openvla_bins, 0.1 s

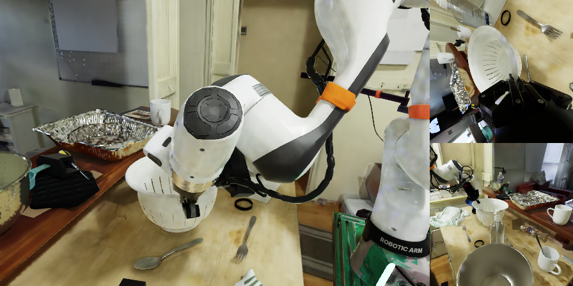R -69 124 601, -20 46 86, 20 88 -43, 11. Camera 517, 5 -93 -38

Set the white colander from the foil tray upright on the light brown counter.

128 130 129 128 128 128 1
